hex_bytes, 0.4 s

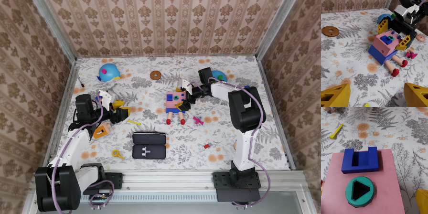R 65 877 548, -86 51 5, 8 3 100, 92. L -180 775 443, 77 34 54, 64 -33 -69, 56. Camera 958, -2 87 49, 100 3 0

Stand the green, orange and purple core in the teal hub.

7E17F259F8087F680904277279C7679347EA4B1643
